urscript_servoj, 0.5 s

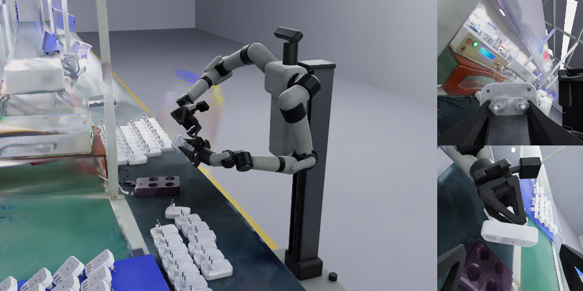R joints -43 63 -59 -104 -3 -43 -15, 412 -51 230, 19 95 -25, 61 9 79, 89. L joints 28 5 3 -133 40 36 -43, 458 41 199, 62 -73 27, -70 -36 62, 34. Camera 921 1695 819, -32 -88 -34, -94 35 0
servoj([-0.7423, 1.0983, -1.0343, -1.8149, -0.0441, -0.7495, -0.2633]) # right
rq_move(2) # right
servoj([0.4955, 0.0948, 0.0511, -2.3175, 0.6995, 0.6207, -0.7534]) # left
rq_move(158) # left

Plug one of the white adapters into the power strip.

servoj([-0.7373, 1.0877, -1.0251, -1.8042, -0.0483, -0.7593, -0.2648]) # right
servoj([0.5261, 0.0709, -0.0347, -2.2626, 0.7667, 0.4871, -0.8449]) # left
rq_move(255) # left
